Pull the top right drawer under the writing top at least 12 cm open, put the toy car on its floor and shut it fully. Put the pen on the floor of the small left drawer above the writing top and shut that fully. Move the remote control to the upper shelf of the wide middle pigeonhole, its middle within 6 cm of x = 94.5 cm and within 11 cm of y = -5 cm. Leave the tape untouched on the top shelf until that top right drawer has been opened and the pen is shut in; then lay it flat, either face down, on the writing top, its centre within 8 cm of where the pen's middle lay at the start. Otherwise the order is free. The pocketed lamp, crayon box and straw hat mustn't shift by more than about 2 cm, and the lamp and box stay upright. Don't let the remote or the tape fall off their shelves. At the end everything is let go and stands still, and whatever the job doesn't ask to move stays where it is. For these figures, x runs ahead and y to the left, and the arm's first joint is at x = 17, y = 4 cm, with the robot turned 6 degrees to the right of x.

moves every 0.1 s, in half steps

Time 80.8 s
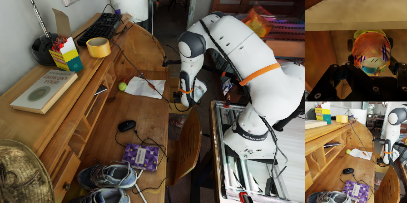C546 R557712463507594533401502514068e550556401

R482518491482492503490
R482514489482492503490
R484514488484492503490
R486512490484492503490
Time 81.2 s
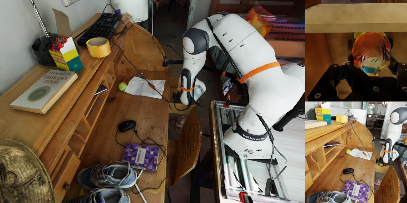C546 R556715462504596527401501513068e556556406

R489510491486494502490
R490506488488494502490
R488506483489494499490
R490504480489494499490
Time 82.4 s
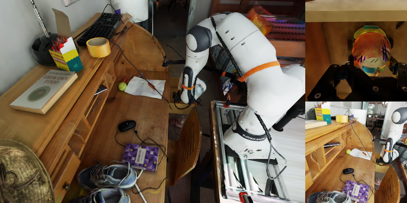C546 R556715464502597526401499512068e560556409

R488504476491496499516
R488504476491496499516
R490502480491496499510
R495498489493496498500
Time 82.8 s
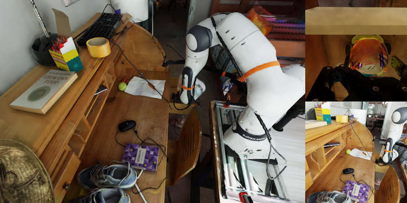C546 R554717461502597523401500510084e560556409

R499494498
R503490501
R503490501
R499490498
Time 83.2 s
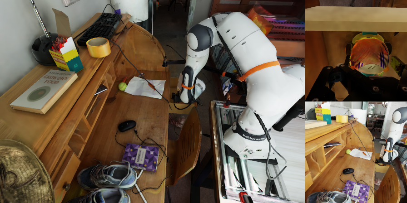C546 R555717461502598521400500509084e561556409

R499492496
R498494494
R507466489506510500500
R517436486512518498500
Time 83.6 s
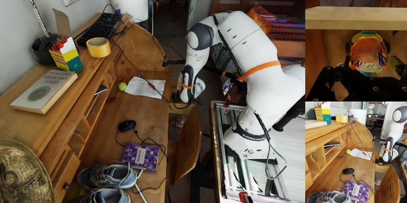C546 R555715461503598521401500511084e560553408

R523412478516534499500
R523396472518546498500
R520402462517552501500
R521410460515556502500
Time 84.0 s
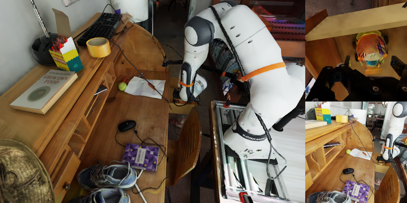C546 R557703457509596525405500531084e554544400

R525424461514558504460
R532434463512560505460
R542440468511560503460
R549442470511560503460
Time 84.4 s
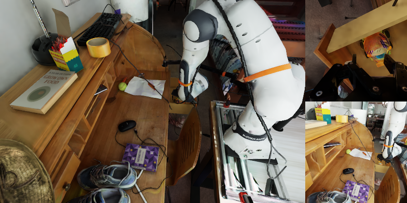C546 R561695451514596526417497556055e551536392

R564444478513560502460
R574444481515560502460
R589452489515554502460
R595458495516550499470
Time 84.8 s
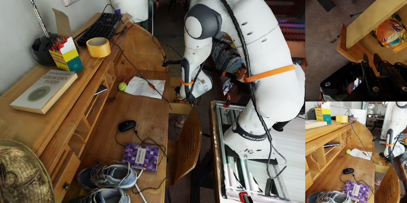C546 R572690446521595525436494576014e551532388

R575466504515538500481
R563478507513530502491
R553488509512528505500
R549498510511526507500
